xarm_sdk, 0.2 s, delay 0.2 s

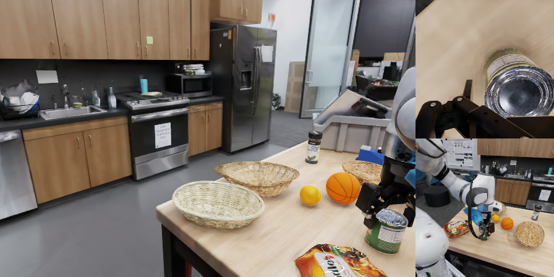R 295 -68 48, 0 0 -100, 36 93 0, 89. Camera 65 494 398, 85 -43 -31, -45 -89 1
arm.set_servo_cartesian([295.2, -68.1, 47.6, -180.0, -0.2, 158.8])
arm.set_gripper_position(850)

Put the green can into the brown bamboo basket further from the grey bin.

arm.set_servo_cartesian([297.9, -67.2, 48.3, -180.0, -0.2, 159.0])
